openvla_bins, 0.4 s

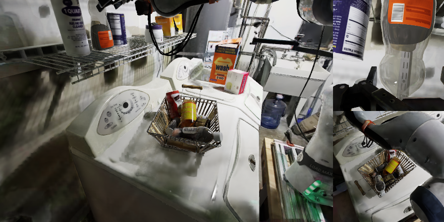R -224 -383 599, -78 18 59, -41 57 -71, 84. Camera 456, 5 -85 -52

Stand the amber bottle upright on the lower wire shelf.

155 142 120 149 133 99 251
